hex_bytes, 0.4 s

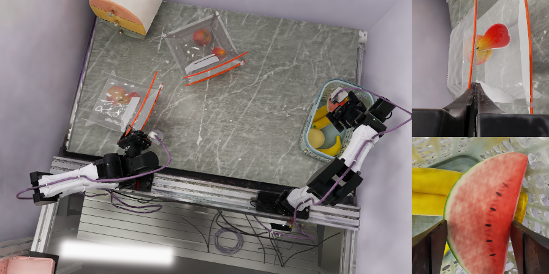R 503 1254 347, -27 75 61, 69 -29 66, 71. L -258 1191 272, 3 36 93, 63 72 -29, 2. Camera 1371, 0 98 20, 100 0 0

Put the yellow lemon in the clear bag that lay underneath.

7CD80584480080F7F2485800800800800800800FE5
